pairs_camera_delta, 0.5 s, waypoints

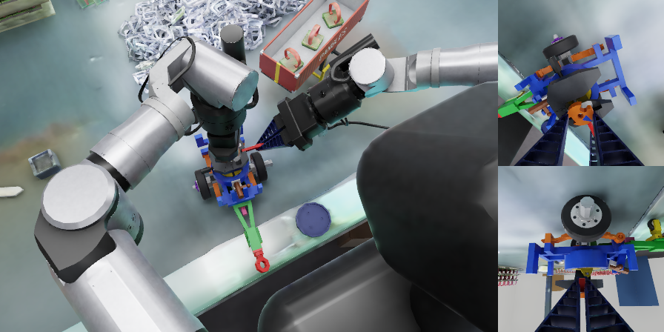R 26 -44 857, -73 48 50, 33 87 -36, 8. L -38 -35 822, 1 37 93, 7 -93 36, 33. Camera 918, 0 -35 -94

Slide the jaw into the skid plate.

R: position x=+1 y=-2 z=+1 rotation rx=+0.0 ry=+0.1 rz=+0.2 grip=-8 | L: position x=+2 y=-1 z=+4 rotation rx=-1.8 ry=-0.3 rz=-0.4 grip=-33
